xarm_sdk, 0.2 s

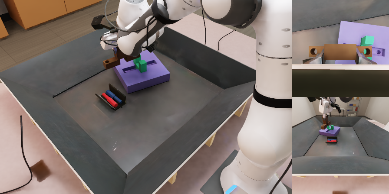R 686 -57 207, 42 -9 -90, -20 -98 0, 60. Camera -19 480 803, 50 -49 -72, -70 -72 0
arm.set_servo_cartesian([685.6, -57.2, 207.2, 180.0, -25.3, -11.5])
arm.set_gripper_position(640)

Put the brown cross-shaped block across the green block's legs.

arm.set_servo_cartesian([680.7, -92.4, 208.0, 180.0, -25.3, -14.0])
arm.set_gripper_position(206)
